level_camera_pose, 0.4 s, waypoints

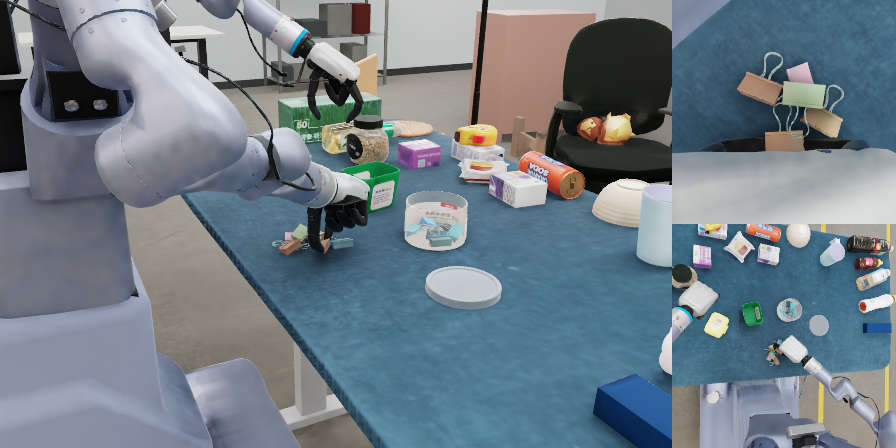R -19 403 902, -34 92 19, 30 -9 95, 31, tips -19 96 116, -36 122 141, -32 79 89, -45 82 71, -59 81 57. L -6 283 1245, -10 96 -25, 98 5 -20, 52, tips -3 90 126, 14 134 146, 18 81 91, 33 83 75, 50 82 65. Camera 413, 0 38 93, 100 0 0
R495601476466592519530491595031t500500500i500500500m500500500r500500500l500500500 L499571561490596475598505480052t500500500i500500500m500500500r500500500l500500500

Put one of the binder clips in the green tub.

R497599475466592519530491595017 L499571561490596475598505480057
